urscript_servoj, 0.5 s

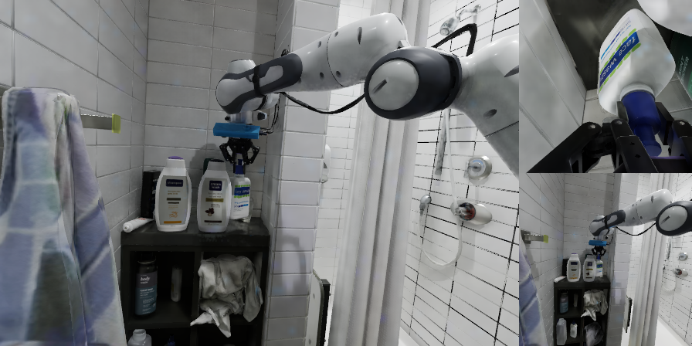R joints 31 37 -22 -63 -1 111 51, 770 164 194, 27 -20 -94, 60 80 1, 31. Camera -21 526 269, 87 -48 -9, -48 -87 8
servoj([0.5334, 0.6430, -0.3893, -1.0931, -0.0238, 1.9291, 0.8876])
rq_move(166)

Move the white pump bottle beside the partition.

servoj([0.5907, 0.6204, -0.4677, -1.0904, -0.0594, 1.7812, 1.2304])
rq_move(254)
